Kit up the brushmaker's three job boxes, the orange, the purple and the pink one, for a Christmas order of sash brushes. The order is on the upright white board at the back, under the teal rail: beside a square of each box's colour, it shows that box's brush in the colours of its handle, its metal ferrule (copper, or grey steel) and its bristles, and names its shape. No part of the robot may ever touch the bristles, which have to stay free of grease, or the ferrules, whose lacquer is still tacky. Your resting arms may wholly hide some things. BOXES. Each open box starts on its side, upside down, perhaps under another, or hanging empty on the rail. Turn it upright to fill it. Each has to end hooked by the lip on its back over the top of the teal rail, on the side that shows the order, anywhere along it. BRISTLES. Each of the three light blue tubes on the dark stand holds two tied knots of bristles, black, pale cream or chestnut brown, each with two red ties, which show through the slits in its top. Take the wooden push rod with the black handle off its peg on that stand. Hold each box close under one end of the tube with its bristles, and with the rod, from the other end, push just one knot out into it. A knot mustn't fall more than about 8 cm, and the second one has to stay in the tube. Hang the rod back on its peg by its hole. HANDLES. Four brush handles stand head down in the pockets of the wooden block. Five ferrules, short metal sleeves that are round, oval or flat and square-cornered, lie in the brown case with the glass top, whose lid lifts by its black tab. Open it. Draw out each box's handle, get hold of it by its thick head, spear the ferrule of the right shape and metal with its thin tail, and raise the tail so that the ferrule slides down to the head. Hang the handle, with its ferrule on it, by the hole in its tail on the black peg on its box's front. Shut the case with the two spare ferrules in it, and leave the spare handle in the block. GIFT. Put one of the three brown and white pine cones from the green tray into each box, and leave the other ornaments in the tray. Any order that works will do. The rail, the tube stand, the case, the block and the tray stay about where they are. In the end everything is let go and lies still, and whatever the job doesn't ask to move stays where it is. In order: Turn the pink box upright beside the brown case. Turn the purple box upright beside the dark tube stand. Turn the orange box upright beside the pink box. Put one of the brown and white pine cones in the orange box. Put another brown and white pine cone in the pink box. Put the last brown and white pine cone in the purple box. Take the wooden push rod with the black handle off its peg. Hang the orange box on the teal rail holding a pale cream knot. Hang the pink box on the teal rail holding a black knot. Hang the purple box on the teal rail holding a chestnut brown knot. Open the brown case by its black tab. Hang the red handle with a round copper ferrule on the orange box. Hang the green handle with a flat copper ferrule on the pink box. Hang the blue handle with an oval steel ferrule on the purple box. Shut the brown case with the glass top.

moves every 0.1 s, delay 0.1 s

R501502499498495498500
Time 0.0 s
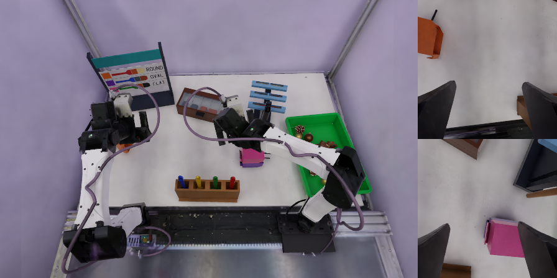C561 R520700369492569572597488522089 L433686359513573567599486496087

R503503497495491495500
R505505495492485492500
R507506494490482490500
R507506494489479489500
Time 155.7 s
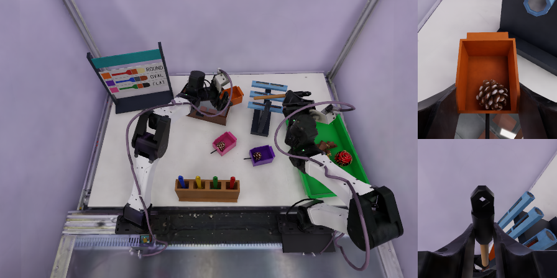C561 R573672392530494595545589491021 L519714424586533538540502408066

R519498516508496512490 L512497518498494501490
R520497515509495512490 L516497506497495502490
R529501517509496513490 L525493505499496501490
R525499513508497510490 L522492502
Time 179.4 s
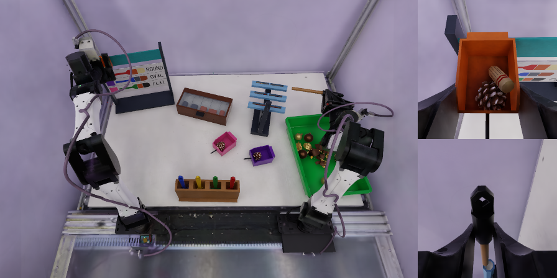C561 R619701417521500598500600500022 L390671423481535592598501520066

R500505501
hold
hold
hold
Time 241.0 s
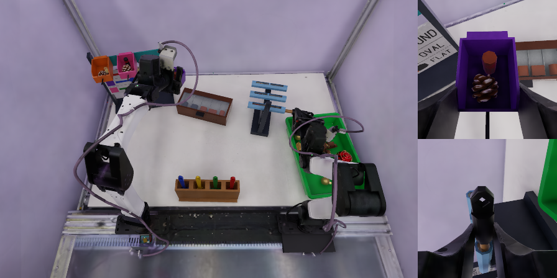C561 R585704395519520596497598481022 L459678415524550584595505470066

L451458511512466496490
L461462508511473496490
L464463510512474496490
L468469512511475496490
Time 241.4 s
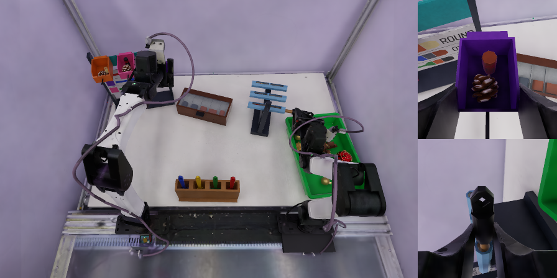C561 R585704395519520596497598481022 L450672418503545589600505494066

L470473512510476497490
L475479515509481497490
L481488515506486498490
L485492515505490498490
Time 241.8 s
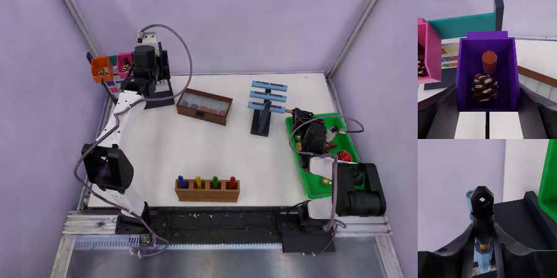C561 R585704395519520596497598481022 L445666421490540591599503510066

L486491515505492498490
L486490513505493498490
L485489512505493498490
L486489512505493498490
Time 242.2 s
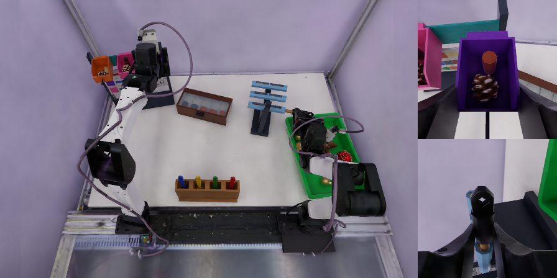C561 R585704395519520596497598481022 L444667424487540591599503512066

L487490510504493498490
L488491507504494499490
L488492504504494499490
L488492502504494499490
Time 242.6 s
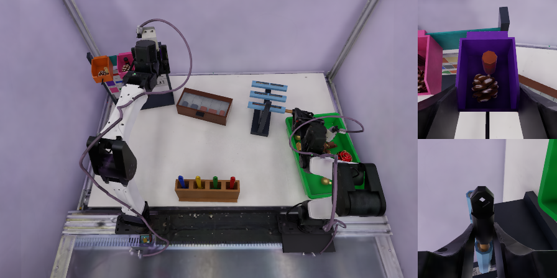C561 R585704395519520596497598481022 L443666427487539591599503513066

L488492502504494499490
L488492502504494499490
L489492502504495499490
L493492502504496499490
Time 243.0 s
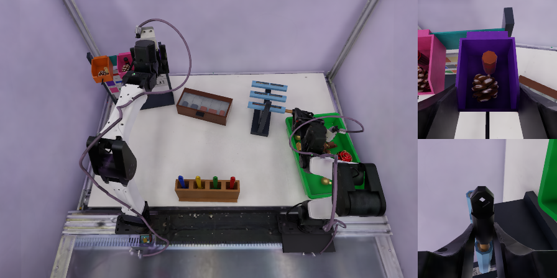C561 R585704395519520596497598481022 L442666427484539591599503516066

L497493502503498499490
L500494502503499499490
L501495501
L502496500
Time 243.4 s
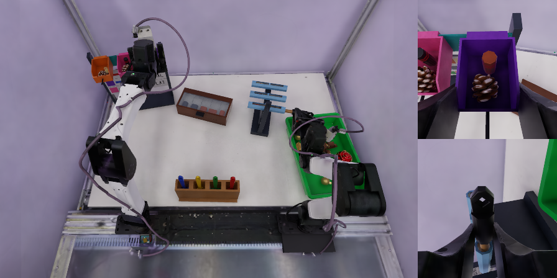C561 R585704395519520596497598481022 L440665427482537591598502519066

L502498500
hold
hold
hold
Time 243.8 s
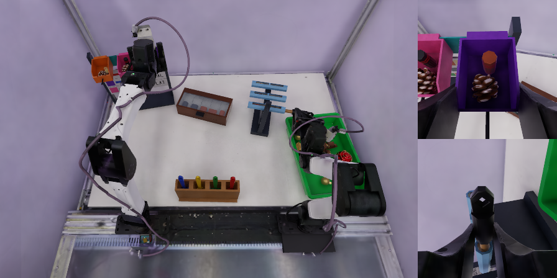C561 R585704395519520596497598481022 L440664428482536592598501519066

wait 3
R506500499 L499500504
R512500497 L497500509
R511500497 L498500509
R510501497 L498501512
R507501498 L496507513
R508502498 L496509514
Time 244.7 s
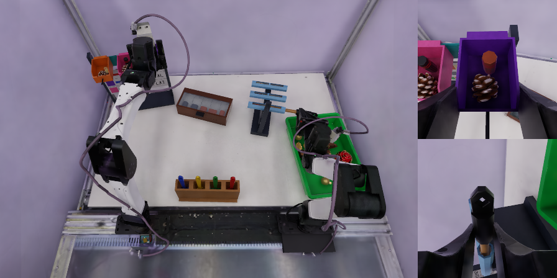C561 R589703394520519596496598481022 L440662429482534592598500520066

R506502498 L496510511
R504501498 L498510507
R504501498 L499509504
R507501498 L499508503
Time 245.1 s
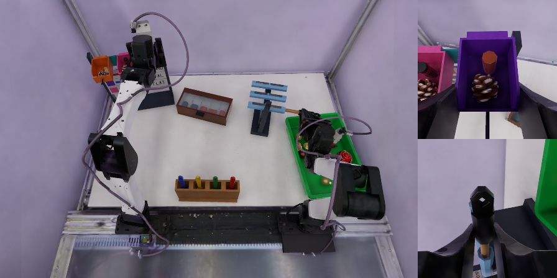C561 R591703394520519596495598481022 L439662431481533592598500520066

R508502498 L499508503
R505501498 L499508503
R502501499 L499509502
L499509501
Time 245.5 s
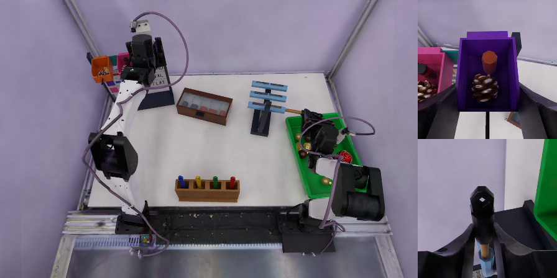C561 R593703393519519596494598481022 L439663432481534592598500520066

L500507500
L500503499
hold
hold
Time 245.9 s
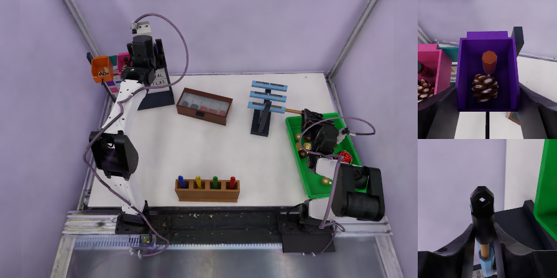C561 R594703393519519596495598481022 L439665432482536591598501519066

hold
L500498500
L500498500
L500498500
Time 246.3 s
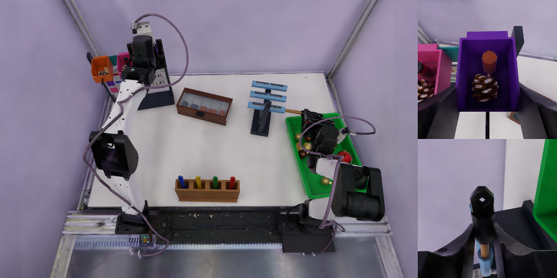C561 R593703393519519596496598481022 L439665432482536591598501519066

L500498500
L500498500
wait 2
R507500499 L500502500
R514500497 L500507500
R519500496 L500511501
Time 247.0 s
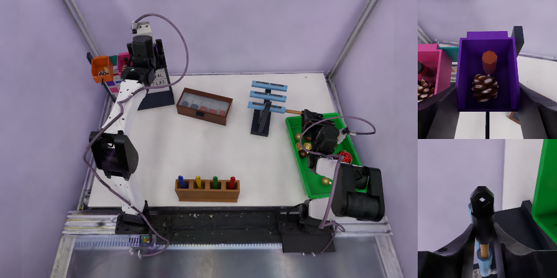C561 R595704393519520596496598481022 L439665432482536591598501519066

R519500496 L500515501
R516500496 L500518501
R516500496 L500517501502499500490
R516500497 L500510500
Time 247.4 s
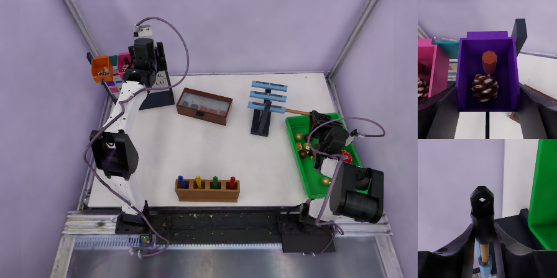C561 R602703391521520596496598481022 L439669432482538591598502519066

R515500498 L500504500
R508501500500497500490
R508501501500497500490
R507500502500497500490
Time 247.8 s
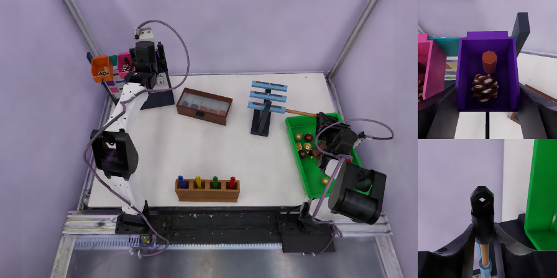C561 R608704389521520596495598481022 L439671433482537591598501519066

R510499502
R508498503
R506497504
R506496505
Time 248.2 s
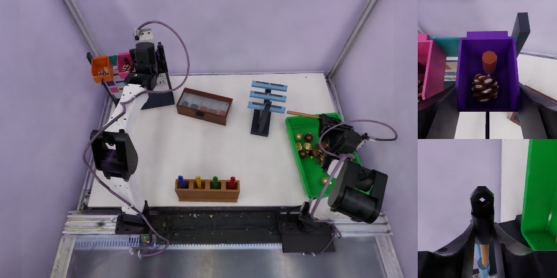C561 R610705388521521596495598480022 L439671433482536592598501519066

R508495505
R510496505
R508497505
R505497505
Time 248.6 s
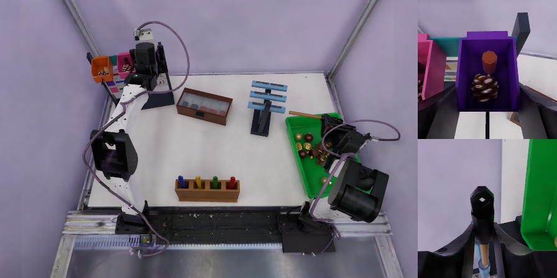C561 R613704388520520596495598480022 L439671433482536592598501519066

R502496505
R501496506
R502496506
R502496506
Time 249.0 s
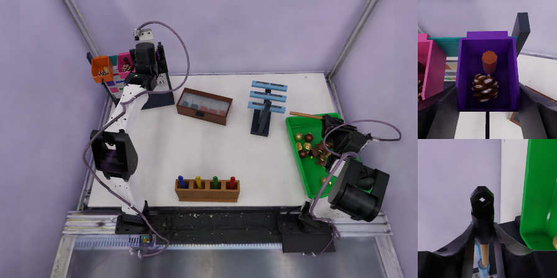C561 R613704388520520596495598480022 L439671433482536592598501519066

R502497505
R501499503
hold
hold
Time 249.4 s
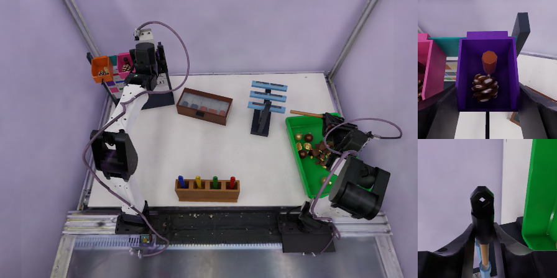C561 R614704389519520596496598481022 L439671433482536592598501519066

hold
hold
hold
R497500497499500493490 L500499500500500500515
R495501494498499487490 L500499500500500500515
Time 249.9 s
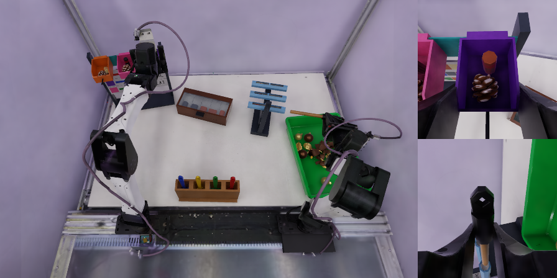C561 R614704389519520596496598480022 L439671433481536592598501520066

R488502490496499480490 L500499500500500500514
R482503487496499475490 L502501499
R473506485494499473490 L505498484
R470510485493500473490 L508493470498502500500
